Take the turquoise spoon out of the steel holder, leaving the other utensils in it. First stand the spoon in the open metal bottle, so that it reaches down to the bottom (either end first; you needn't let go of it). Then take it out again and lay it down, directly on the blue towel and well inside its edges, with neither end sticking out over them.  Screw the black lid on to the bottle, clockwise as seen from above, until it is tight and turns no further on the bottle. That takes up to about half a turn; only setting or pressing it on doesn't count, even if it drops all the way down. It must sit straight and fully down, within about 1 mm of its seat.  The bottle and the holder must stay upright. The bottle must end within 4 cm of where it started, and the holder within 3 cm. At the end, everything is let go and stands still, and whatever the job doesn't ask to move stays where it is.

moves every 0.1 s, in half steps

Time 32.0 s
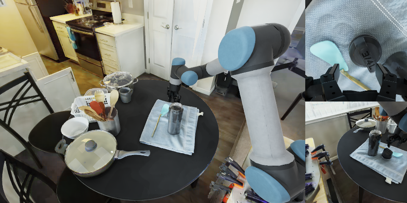C539 R530676457493599492543496410056

R514494470516426491500
R513494473514434492500
R511496476512442493500
R509496479508450494500
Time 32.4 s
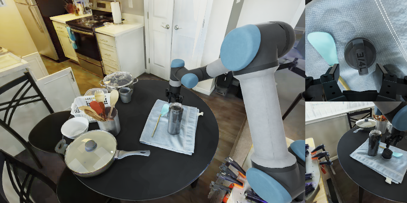C539 R531675454498600497569500428056

R508498484507460495500
R506498489505472496500
R505498491503482497500
R502500495503490497500
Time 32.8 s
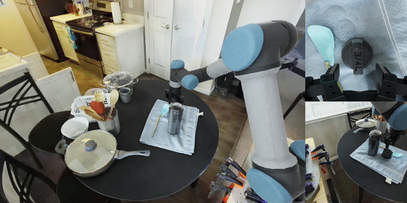C539 R532674452499600499578500438056

R503500497
hold
hold
hold
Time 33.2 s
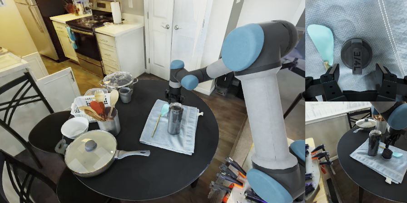C539 R532674452500600500579500439056

hold
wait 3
R498512501
R498524501
R498536501
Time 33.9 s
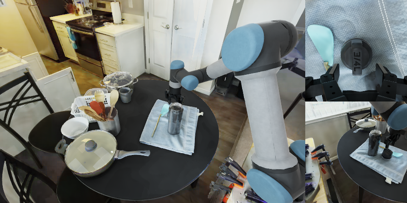C539 R532675452500600501580500439056

R500546500498498501500
R499552498
R501554497
R501554497
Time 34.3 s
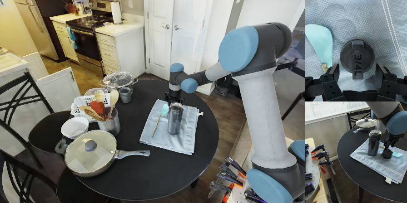C539 R532680452500600501580500440056

R501552497
R502550499
R502540499498500501460
R502530499498500501460
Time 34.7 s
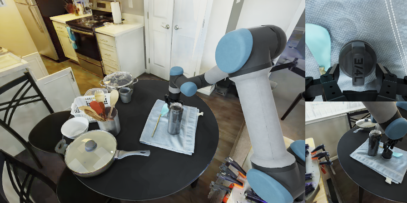C539 R532684452500600500580500440056

R502520499498500501460
R502514499
R501512497498500501460
R501510497500500500472
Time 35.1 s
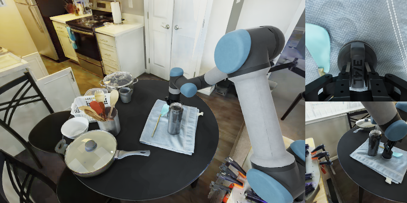C539 R532686452500600500580500440018

R501506497500500500482
R503506497499500498482
R503506497497500499482
R503506497
R503506497
R503506497
R503506497
R503490497
R503474497
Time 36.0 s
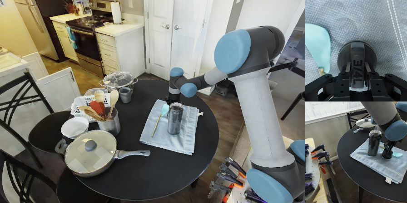C539 R532686452500600500580500440018

R503430497
R501388497
R499352498
R498330496
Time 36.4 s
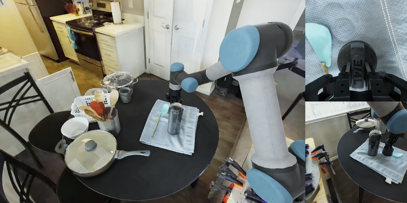C539 R532676451500600499580499440018

R500318494
R500354494
R499352492
R498348490
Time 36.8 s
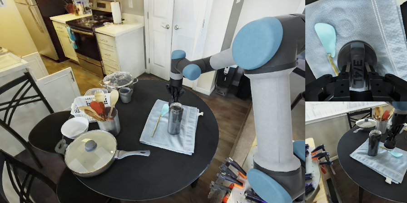C539 R532658450500600499580499440018

R497334488
R497322488
R496358491
R496354491
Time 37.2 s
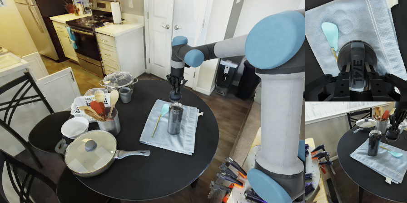C539 R532640449500600499580499440018

R497392493
R498422494
R498448496
R497468497
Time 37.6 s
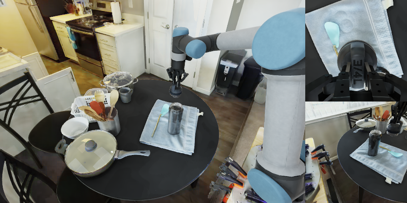C539 R532631449500600499580499440018

R497480499
R497484499
R497488499
R497492499
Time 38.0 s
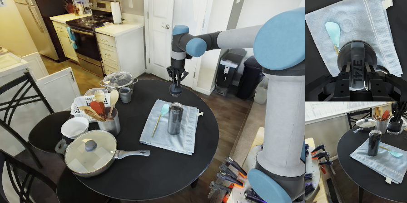C539 R532629448500600499580499440018

R498496501
hold
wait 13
R497502467
R493506395
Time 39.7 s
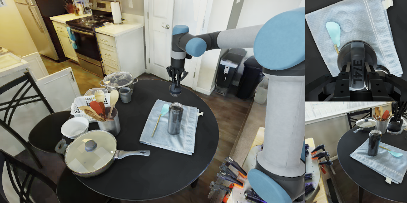C539 R532629448500600499580499440018

R491512324
R494514305
R496510341
R498506392
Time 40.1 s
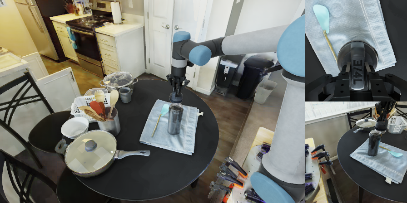C539 R531631428500600499580499440018

R500502439
R500498470
R500496485
R500496494
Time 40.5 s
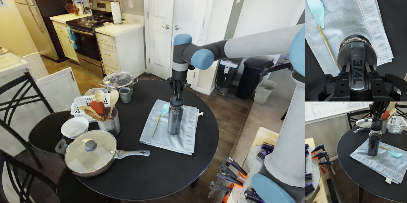C539 R531631422500600499580499440018

R499496498
R499498503
R498498505
R498500505
R500500504
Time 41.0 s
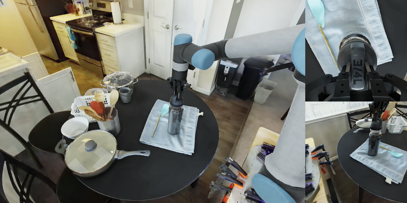C539 R531630422500600500580500440018

R500500504
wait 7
R500502500
R500504500
R501506502
R501508502
R501508502
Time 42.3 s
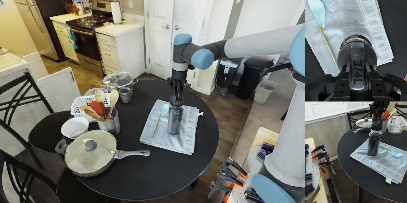C539 R531631423500600499580500440018

R501508502
R503510501
R503510501
R502510499
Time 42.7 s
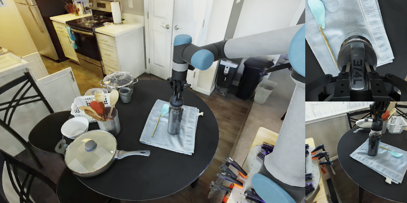C539 R531632423500600500580500440018

R502510499
R500510500
R500510500
R500510500
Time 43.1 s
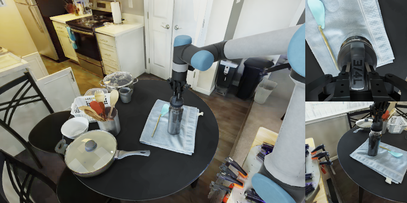C539 R531632423500600500580500440018

R499512498
R501512497
R501512497
R501512497
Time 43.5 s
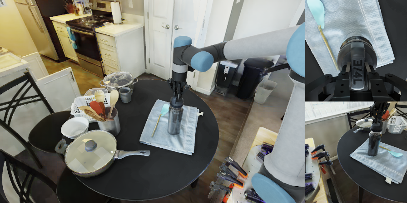C539 R531634423500600500580500440018

R501510497
R500510500
R500510500
R500508500
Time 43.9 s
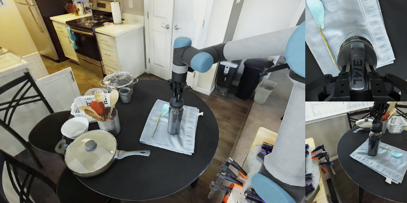C539 R531634423500600500580500440018

R499508498
R501510497
R501508497
R501510497
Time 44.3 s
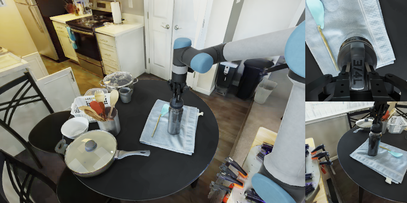C539 R531635423500600500580500440018

R501510497
R499508498
R499508498
R500510500
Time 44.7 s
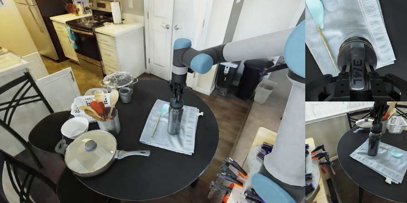C539 R531636423500600500580500440018

R499508498
R499510498
R501510497
R500500500
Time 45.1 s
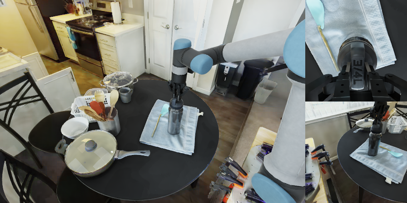C539 R531636423500600500580500440018

hold
R500498500
R502496499
hold
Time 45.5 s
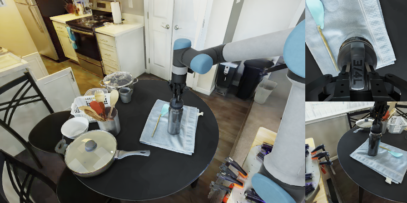C539 R531636423500600499580500440018

hold
hold
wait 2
R498498501501520502490
R498500501503540501490
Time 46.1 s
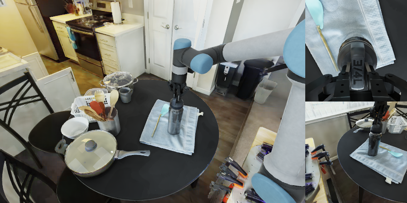C539 R531636423500600499579499439018

R498500501502574499490
R500502500500600500490
R499504498500626500490
R499506498500644500490
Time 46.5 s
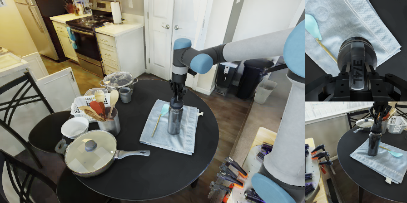C539 R531636423500600500557500418018

R499508498500656500490
R499508498500662500490
R501510497500666500490
R501510497500668500490
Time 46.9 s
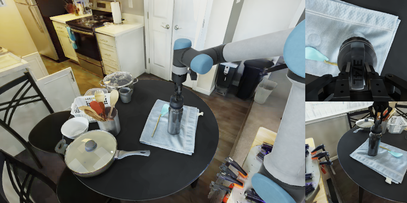C539 R531636424500600500488500401018

R501512497500668500490
R501512497500668500490
R501512497498668501490
R501512497497668499490
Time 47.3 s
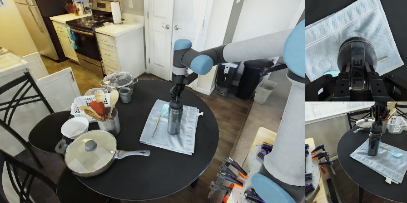C539 R531637424499600500427500432018

R501514497497668499490
R499514498497668499490
R499514498499668498490
R499512498500668500490
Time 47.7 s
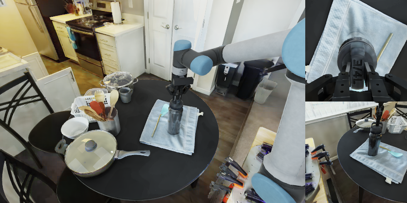C539 R531637424500600500400500495018

R499512498500670500490
R501512497500670500490
R500512496500670500490
R500512496497670499490
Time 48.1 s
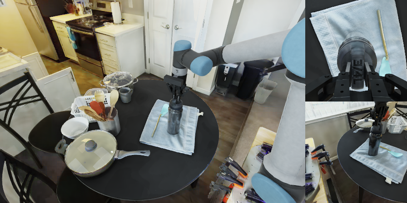C539 R531638424499600501420499560018

R502512495497670499490
R502514495497670499490
R502514495497670499490
R502514495497702499490
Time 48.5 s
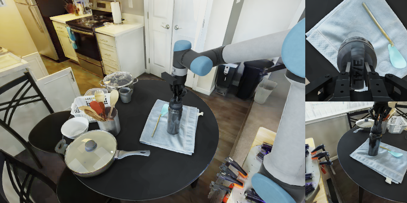C539 R531638424499600501448499586018

R502516495497736499490
R502518495497750499490
R502518495497736499490
R502518495497720499490
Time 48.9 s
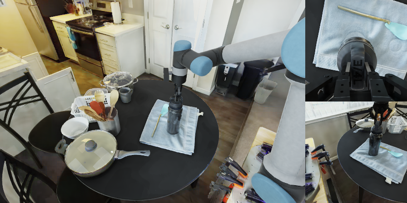C539 R531638424499600501503499600018

R501518493497690499490
R501518493497660499490
R501518493497652499490
R501518493497644499490
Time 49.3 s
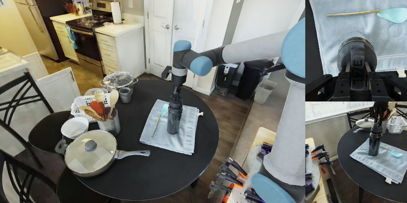C539 R531638424499600501542500591018

R501520493497618499490
R501522493497598499490
R500500500500500500490
R500500500500500500490
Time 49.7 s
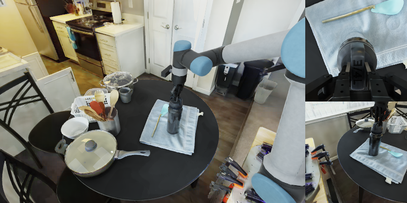C539 R531638424499600501555500583018

R500498500500478500490
R500498500500472500490
R500498500500480500490
R500498500500488500490
